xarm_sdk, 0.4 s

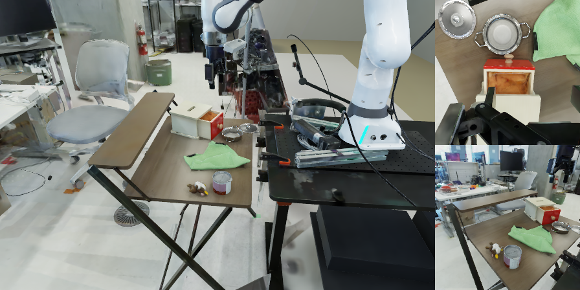R 554 -112 252, -6 4 -100, 27 96 2, 89. Camera 382 1009 675, 13 -84 -53, -99 -15 0
arm.set_servo_cartesian([554.1, -112.4, 252.4, 178.8, -3.7, 164.3])
arm.set_gripper_position(848)

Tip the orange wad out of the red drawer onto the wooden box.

arm.set_servo_cartesian([609.9, -149.7, 211.7, 180.0, -2.2, 161.9])
